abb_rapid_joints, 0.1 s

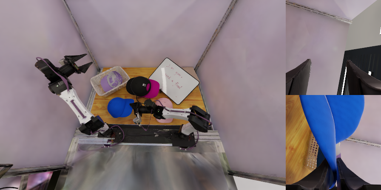R joints 65 85 44 23 -18 -94, 182 117 189, 11 95 -31, 6 30 95, 6. L joints 42 78 106 -30 75 -107, 293 333 553, 83 -56 -1, 18 26 95, 45. Camera -175 4 953, 51 3 -86, 2 -100 -2
T_ROB_R: MoveAbsJ [64.8,85.5,44.4,22.7,-17.7,-94.0], vmax, fine, tool0;
T_ROB_R: g_MoveTo 6.5;
T_ROB_L: MoveAbsJ [41.5,77.8,106.3,-29.9,75.3,-107.1], vmax, fine, tool0;
T_ROB_L: g_MoveTo 44.6;

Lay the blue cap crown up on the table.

T_ROB_R: MoveAbsJ [65.7,86.4,45.9,21.1,-17.5,-96.5], vmax, fine, tool0;
T_ROB_R: g_MoveTo 0.0;
T_ROB_L: g_MoveTo 45.2;
